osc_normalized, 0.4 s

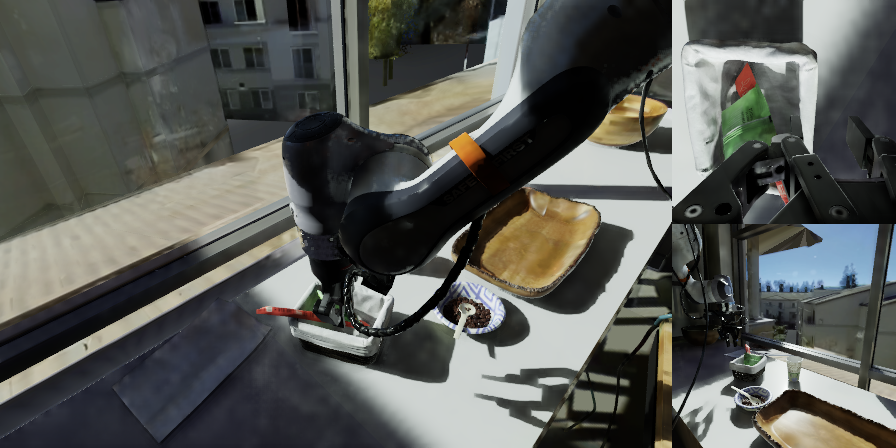R 592 192 173, 3 -12 -99, -24 96 -12, 38. Camera 317 548 661, 51 -65 -56, -81 -58 -6

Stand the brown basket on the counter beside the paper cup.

[0.000, -0.001, 0.011, 0.000, 0.000, 0.000, 0.11]
